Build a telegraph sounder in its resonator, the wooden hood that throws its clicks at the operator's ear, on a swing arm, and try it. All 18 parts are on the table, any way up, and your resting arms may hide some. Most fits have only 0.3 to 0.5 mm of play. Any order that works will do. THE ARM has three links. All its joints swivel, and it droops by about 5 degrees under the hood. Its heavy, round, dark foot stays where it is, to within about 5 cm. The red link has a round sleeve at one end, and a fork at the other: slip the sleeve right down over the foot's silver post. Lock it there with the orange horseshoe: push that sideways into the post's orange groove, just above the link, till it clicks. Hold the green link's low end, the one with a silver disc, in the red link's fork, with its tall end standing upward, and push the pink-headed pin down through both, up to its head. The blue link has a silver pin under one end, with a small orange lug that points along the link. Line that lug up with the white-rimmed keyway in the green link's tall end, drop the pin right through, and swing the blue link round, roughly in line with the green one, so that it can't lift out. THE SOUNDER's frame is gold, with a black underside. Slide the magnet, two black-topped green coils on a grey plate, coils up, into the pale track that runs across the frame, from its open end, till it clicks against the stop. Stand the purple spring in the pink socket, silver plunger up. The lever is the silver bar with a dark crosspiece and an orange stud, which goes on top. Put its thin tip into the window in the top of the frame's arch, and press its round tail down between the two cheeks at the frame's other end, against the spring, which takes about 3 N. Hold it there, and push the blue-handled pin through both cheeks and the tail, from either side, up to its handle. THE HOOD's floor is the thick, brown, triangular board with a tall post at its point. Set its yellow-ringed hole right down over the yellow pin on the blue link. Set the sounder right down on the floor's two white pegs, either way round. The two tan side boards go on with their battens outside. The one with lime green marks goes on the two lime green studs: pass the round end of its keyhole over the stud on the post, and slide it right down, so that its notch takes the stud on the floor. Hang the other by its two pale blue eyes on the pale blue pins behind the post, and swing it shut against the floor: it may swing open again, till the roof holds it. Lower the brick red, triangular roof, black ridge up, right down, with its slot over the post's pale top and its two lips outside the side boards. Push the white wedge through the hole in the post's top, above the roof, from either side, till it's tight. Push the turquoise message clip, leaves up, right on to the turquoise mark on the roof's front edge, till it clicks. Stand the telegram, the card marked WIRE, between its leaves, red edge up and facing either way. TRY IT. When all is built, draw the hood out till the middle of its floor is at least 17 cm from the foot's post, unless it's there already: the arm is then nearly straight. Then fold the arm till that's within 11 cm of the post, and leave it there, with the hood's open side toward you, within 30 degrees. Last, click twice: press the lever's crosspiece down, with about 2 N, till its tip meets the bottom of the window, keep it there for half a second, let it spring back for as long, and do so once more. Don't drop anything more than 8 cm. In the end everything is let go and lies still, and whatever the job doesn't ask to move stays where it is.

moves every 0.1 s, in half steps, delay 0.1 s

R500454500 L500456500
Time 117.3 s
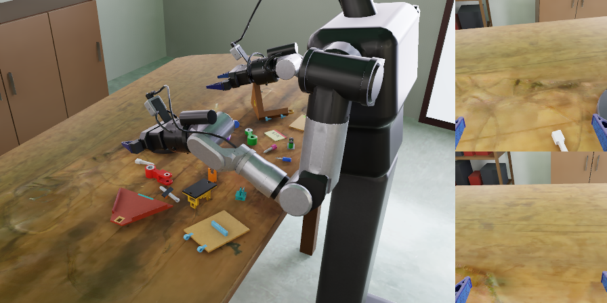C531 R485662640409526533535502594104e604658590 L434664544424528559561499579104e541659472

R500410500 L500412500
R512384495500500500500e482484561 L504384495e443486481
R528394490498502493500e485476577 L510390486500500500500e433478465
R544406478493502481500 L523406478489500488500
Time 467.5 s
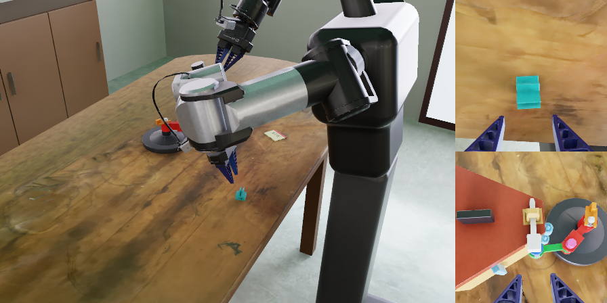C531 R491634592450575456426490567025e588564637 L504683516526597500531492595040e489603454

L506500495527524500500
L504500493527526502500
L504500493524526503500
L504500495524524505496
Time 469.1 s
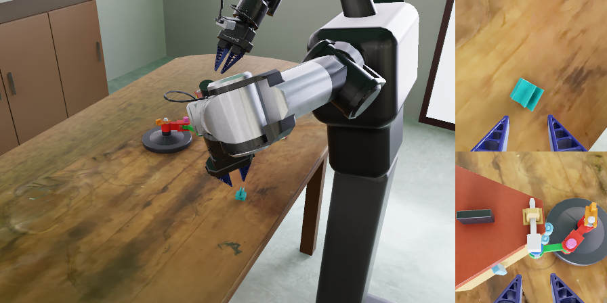C531 R491634592450575456426490567025e588564637 L506682512516590541593472523033e504588429

L506502493511530518500
L504502493511530518500
L505502491509528517500
L506500493509528517495
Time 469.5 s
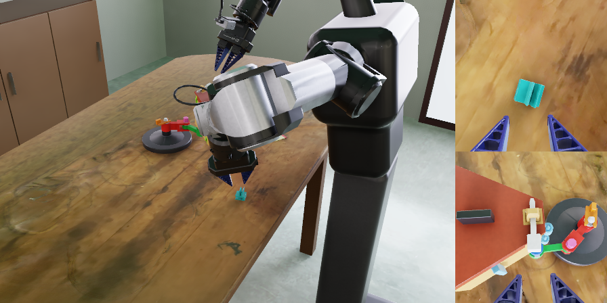C531 R491634592450575456426490567025e588564637 L506682511514588545599485500033e507584427

L506500493509530517495
L505502491508530517500
L504502493508530517500
L504500495505516510500
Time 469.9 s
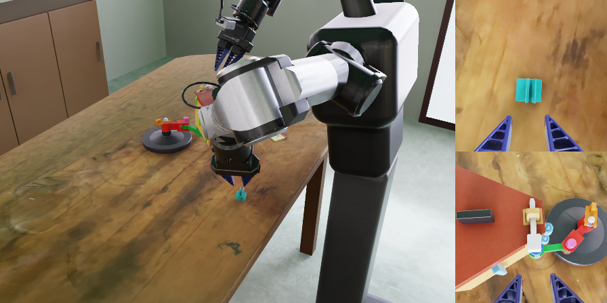C531 R491634592450575456426490567025e588564637 L507682510513587548597499476029e509581426

hold
hold
hold
hold
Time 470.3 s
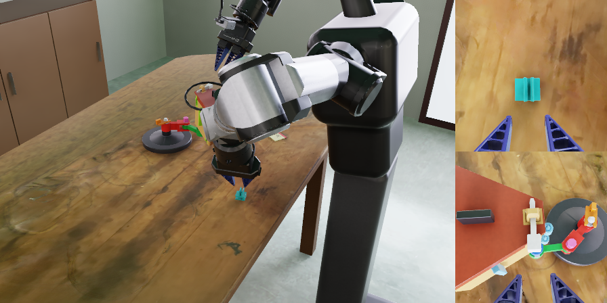C531 R491634592450575456426490567025e588564637 L507682510512587548597500475029e509582426

L502516509
L504528516
L506526514
L503520509
L503518509
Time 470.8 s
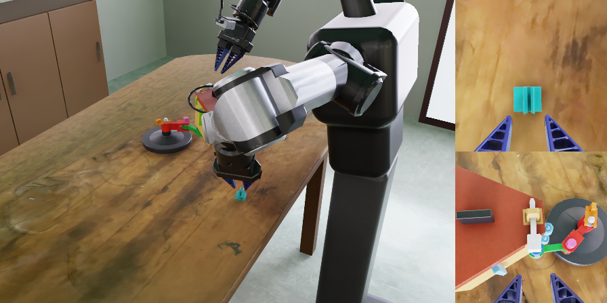C531 R491634592450575456426490567025e588564637 L508687513512587549597501475029e507588426

L503518509
L502514507499500498500
L502512507
L500512508
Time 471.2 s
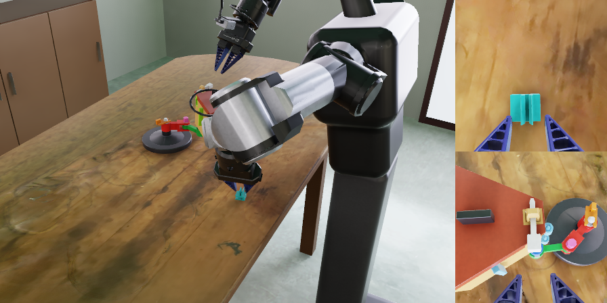C531 R491634592450575456426490567025e588564637 L509690514513587548597499475029e506592427

L502514507
L501510504
L501506502
hold
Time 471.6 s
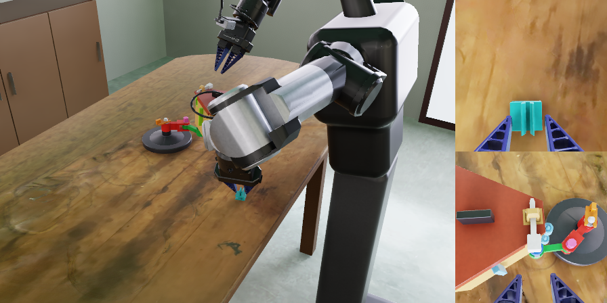C531 R491634592450575456426490567025e588564637 L509692516513587548597500474029e506595428

L500500500500500500472
L500500500500500500472
L500500500500500500486
L500500500500500500492
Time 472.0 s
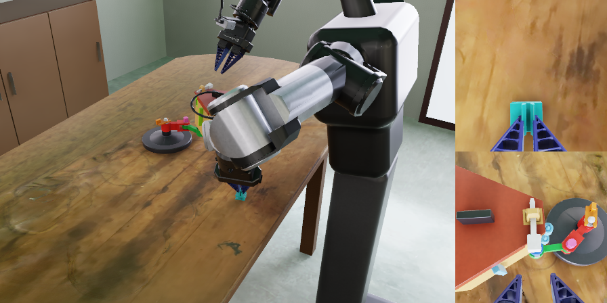C531 R491634592450575456426490567025e588564637 L509692516513587548597500474010e506594428

L500500500500500500492
L500500500500500500492
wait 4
L500478500
L500454500
R493504496491498508500 L496442522501506502492
R488508490485496514500 L496442541501512504492
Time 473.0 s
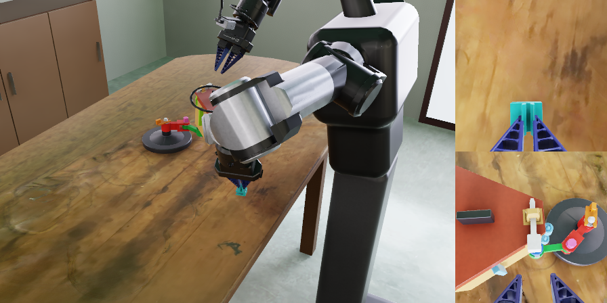C531 R491633591448572454426489566025e588565638 L509685516514587547596499474010e505591428

R492514493485498510500 L498450543501512504492
R492510491485498510500 L499452546501512502492
R487508494484498512500 L497448551503516503492
R489510495484500512500 L494446557503518505492
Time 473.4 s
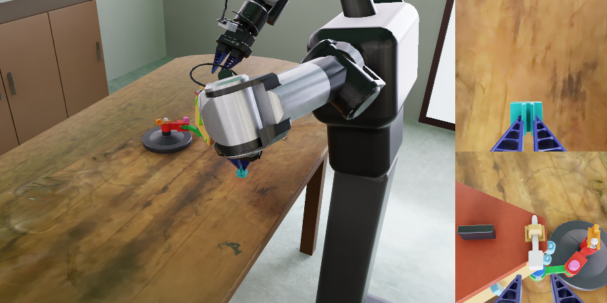C531 R489635589444562445425490565025e590572640 L509675525517587546593500464010e501592433

R488510492484500512506 L494448555502516507492
R490512491484498512506 L496446557503516505492
R488512492484498512500 L496446555503516505492
R492508498490500505500 L494446557503516505492
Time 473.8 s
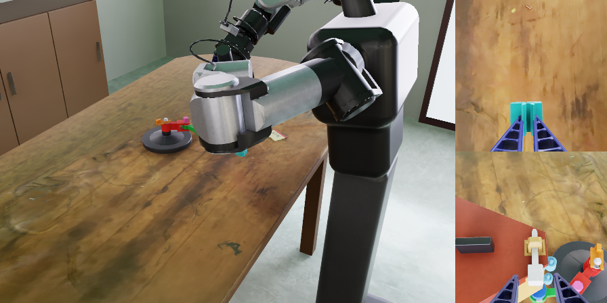C531 R487637587440549437424490565030e591578642 L509664536520587544588503454010e494595442

R498504501 L496446555503518505492
L496446555503516505492
L497448553503514503492e476510560
L496454547503514503492e482508555
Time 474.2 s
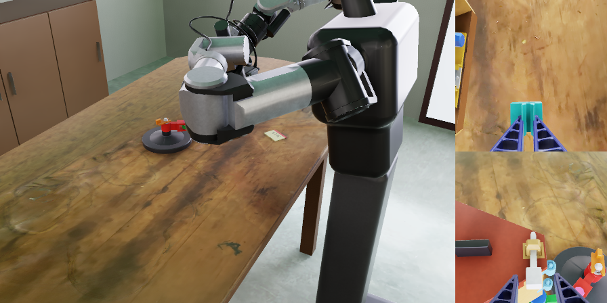C531 R486637587439548437425490565030e591581643 L509654547523588542582506443010e489596453

L497462539501512502492
L497470530501510502492
L499476525501506502492
L496484522502504501492
